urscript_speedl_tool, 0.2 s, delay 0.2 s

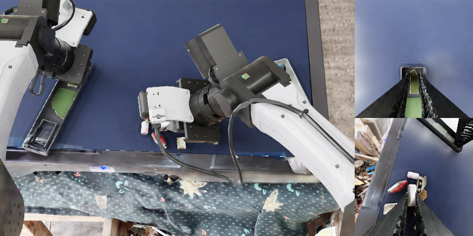R -51 816 458, -59 79 15, -10 -26 96, 15. L -221 816 580, 15 90 40, 94 0 -34, 23. Camera 940, -4 87 50, 100 5 0

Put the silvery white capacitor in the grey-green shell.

speedl(in_tool([0.078, 0.040, -0.109, -0.19, 0.12, -0.11]), a=5) # right
rq_move(225) # right
speedl(in_tool([0.000, 0.000, 0.000, 0.00, 0.00, 0.00]), a=5) # left
rq_move(193) # left
